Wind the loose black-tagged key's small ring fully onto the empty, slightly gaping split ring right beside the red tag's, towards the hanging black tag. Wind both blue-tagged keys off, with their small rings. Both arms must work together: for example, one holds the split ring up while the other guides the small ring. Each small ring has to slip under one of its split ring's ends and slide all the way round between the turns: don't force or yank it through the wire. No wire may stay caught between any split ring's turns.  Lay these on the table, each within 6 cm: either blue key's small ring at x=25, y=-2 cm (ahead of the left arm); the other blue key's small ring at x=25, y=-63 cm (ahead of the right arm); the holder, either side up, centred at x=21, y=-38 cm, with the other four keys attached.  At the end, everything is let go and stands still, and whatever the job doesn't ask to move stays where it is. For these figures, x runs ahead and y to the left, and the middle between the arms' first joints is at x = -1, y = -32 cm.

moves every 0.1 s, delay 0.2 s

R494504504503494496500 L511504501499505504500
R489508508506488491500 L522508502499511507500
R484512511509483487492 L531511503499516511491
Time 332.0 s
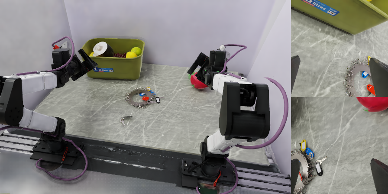C538 R559621456501536593584550479088 L428621470519526595582443499088

R481512514512480484492 L535508504500519513491
R479506516515478483490 L537500506503520513488
R477501517517477483495 L538493508505520512494
R476499517518476482492 L539491509505521512491
R475499516518476482495 L538492509505521512495
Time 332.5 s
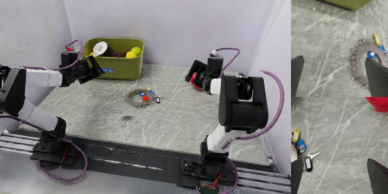C538 R555630459490533594591540496078 L439630469532537587587452488076

R474499515519476482493 L538494509505521512492
R474500515519476482500 L538496507504521512495
R474500514519476482493 L538500506504522513491
R474501513518476482495 L538500505503522513494
R474501512518475482492 L537502505503522513491
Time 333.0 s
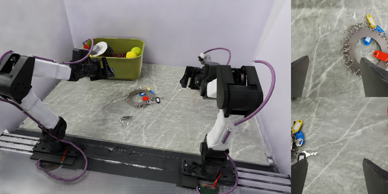C538 R548635464471524593594522524068 L452633472546543578588464468064

R474500512519475482495 L537502505502522512495
R475499513519475483493 L537504505502522512491
R474496515520475483500 L537505504502522512494
R474494516521475483493 L537506503502522512491
R474495515521475483495 L537507503501522512495
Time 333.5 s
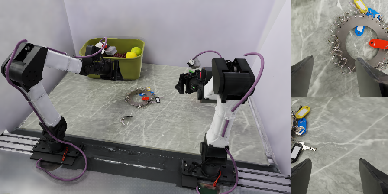C538 R541642467451521585587502549058 L465638473556552564582476448052

R474499513520475483493 L536507503501522512492
R475501512519475483495 L536509503501522512495
R475504511518475483493 L535510502500522512491
R475506510517475483495 L534512501500522512494
R475510508515475483493 L533513501500523512491
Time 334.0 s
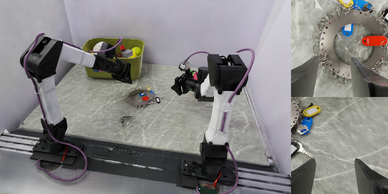C538 R533646472434518573570478568048 L478644475561562549570486430040

R475514505514475483495 L532514500499523512495
R475518504512475484493 L532515499499523513491
R476520502511476484495 L531516498499523512494
R481516499508481488500 L521510496499517509500
R483516497507482489495 L518511495498516508495
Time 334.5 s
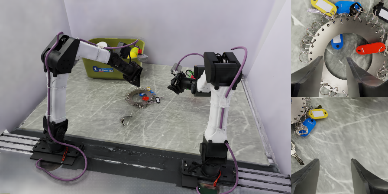C538 R527650477421521558544453577038 L490651478561572534553495416028

R484515496506483490500 L515510496498515507495
R484515498506483491500 L518508499499515506500
R486512496503487494500 L515506497499513505500
R487512494502488495500 L512505494498512504495
R488510493502489496500 L511503495498510503495
